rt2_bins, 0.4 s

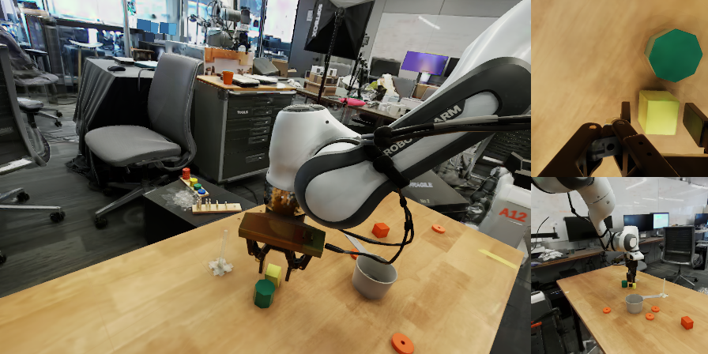R 658 239 31, -2 0 -100, 80 59 -2, 54. Camera 378 558 456, 67 -60 -44, -61 -78 13

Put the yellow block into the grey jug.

0 128 128 125 128 128 128 99
